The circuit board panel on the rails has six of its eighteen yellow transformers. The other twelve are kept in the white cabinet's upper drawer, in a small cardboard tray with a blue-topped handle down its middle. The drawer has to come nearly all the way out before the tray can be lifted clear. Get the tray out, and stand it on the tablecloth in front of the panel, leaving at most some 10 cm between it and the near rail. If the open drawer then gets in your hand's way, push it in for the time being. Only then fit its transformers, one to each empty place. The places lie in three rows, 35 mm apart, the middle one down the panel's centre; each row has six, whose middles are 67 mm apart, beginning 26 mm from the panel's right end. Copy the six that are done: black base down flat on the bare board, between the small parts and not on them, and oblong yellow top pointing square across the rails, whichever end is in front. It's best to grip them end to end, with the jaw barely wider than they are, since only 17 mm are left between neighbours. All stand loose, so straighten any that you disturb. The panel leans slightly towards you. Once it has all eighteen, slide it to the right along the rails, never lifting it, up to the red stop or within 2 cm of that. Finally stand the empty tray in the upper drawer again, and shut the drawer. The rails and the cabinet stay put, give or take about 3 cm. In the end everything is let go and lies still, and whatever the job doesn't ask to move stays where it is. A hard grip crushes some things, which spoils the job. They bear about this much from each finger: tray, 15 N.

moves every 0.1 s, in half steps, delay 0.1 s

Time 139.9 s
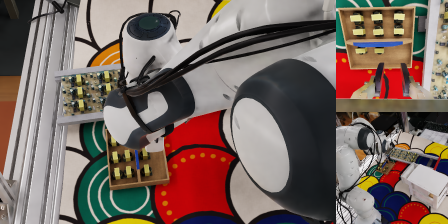C558 R497709365500600501488499599027e542569291

R492502482
R490502482500502500500
R492500484
R494500486
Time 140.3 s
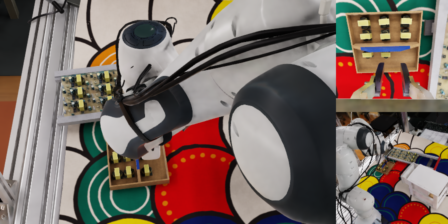C558 R495710361500600500489500599027e541568290

R494500486
R494500486498500500500
R496500490
R498498496
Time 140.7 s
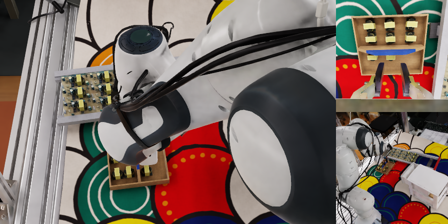C558 R494710358501600500489501599027e541568290

hold
hold
hold
hold
hold
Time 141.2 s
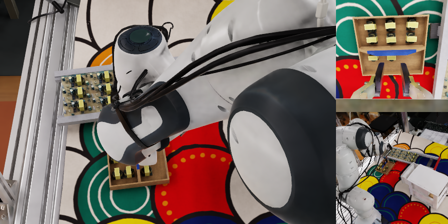C558 R494710358500600499489501599027e541568290

hold
R500514500
R500528500
R500546502502502502500
R500552504
R500544504
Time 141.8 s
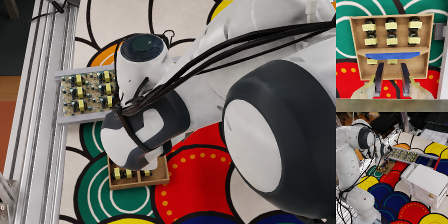C558 R494717358499600499490500599027e540571294

R498534504
R498520504
R500514502
R500506502500500500485
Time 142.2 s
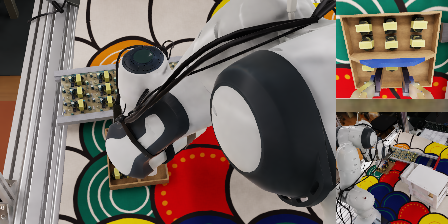C558 R494722358499600499490500599027e539573298

R500504504500500500485
R500504502500500500492
R500504502500500500495
R500502502500500500495
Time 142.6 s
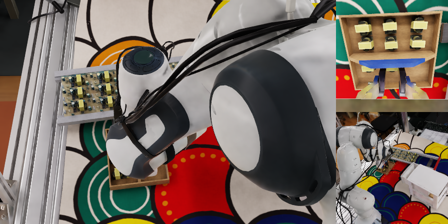C558 R494722358499600500490500599017e539573297

R500502502500500500495
R500486502500500500505
R500470500
R504432504
R508408506
R521428528502498500500
